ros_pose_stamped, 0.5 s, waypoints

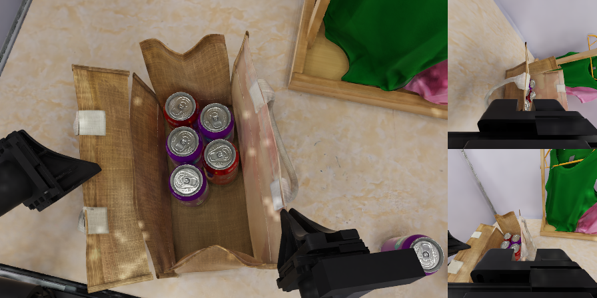R 219 -71 253, 88 38 -28, 32 -92 -22, 9. L 230 213 207, 75 -38 -54, 24 -61 76, 2. Camera 147 -3 762, 27 6 -96, 22 -98 0
right_pose: {position: {x: 0.2186, y: -0.0705, z: 0.2532}, orientation: {x: -0.796, y: -0.067, z: -0.571, w: 0.189}}
right_gripper: {position: 0.0086}
left_pose: {position: {x: 0.2299, y: 0.2132, z: 0.2074}, orientation: {x: 0.831, y: 0.283, z: 0.335, w: 0.342}}
left_gripper: {position: 0.0023}

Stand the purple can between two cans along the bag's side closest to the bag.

right_pose: {position: {x: 0.2186, y: -0.0705, z: 0.2532}, orientation: {x: -0.797, y: -0.069, z: -0.569, w: 0.188}}
right_gripper: {position: 0.0692}
left_pose: {position: {x: 0.2298, y: 0.2122, z: 0.2088}, orientation: {x: 0.831, y: 0.285, z: 0.328, w: 0.348}}
left_gripper: {position: 0.0000}
